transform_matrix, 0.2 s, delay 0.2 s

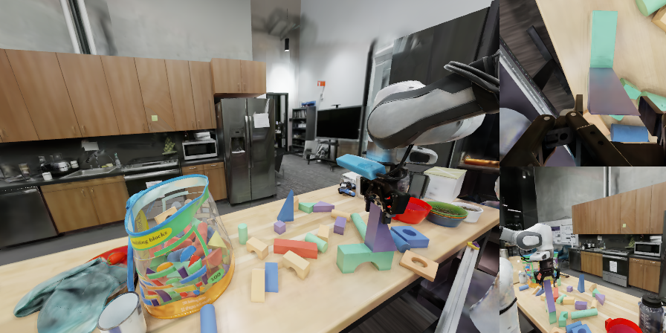R 261 31 188, 0 0 -100, 83 -55 0, 60. Camera 113 560 475, 80 -54 -27, -57 -82 -7
matrix: 0.553 0.833 0.002 0.261 0.833 -0.553 0.003 0.031 0.003 0.000 -1.000 0.188; gripper: 0.060

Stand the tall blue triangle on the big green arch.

matrix: 0.553 0.833 -0.001 0.279 0.833 -0.553 0.000 0.031 0.000 -0.001 -1.000 0.258; gripper: 0.088
